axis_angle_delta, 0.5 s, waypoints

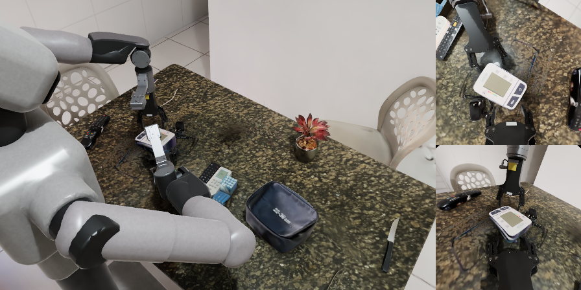R 410 135 23, 48 73 -48, 86 -51 9, 70. L 476 262 38, -13 -17 -98, -65 75 -5, 70. Camera -74 -579 927, 51 48 -72, 68 -73 0

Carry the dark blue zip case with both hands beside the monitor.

right position: 0.3 -4.5 5.5; rotation: -0.80 0.28 0.53 6.4; gripper: 7.0
left position: 0.7 -2.4 5.4; rotation: -0.48 0.21 0.85 3.9
